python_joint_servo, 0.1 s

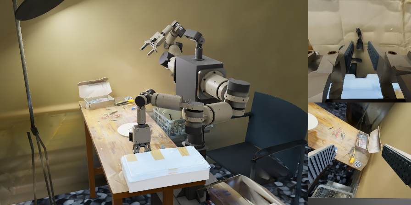R joints 122 25 -20 -118 -39 -114 -148, 178 -514 391, 76 4 -64, 34 -88 34, 76. L joints -8 70 6 -66 -98 90 48, 489 370 33, 0 0 -100, -100 6 0, 26. Camera 901 1678 835, -32 -88 -34, -94 34 0
right.servo_j([2.130, 0.439, -0.343, -2.064, -0.679, -1.983, -2.588])
right.gripper.move(0.076)
left.servo_j([-0.133, 1.217, 0.105, -1.149, -1.711, 1.565, 0.842])
left.gripper.move(0.026)

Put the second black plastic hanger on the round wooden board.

left.servo_j([-0.118, 1.220, 0.111, -1.143, -1.706, 1.552, 0.843])
left.gripper.move(0.027)
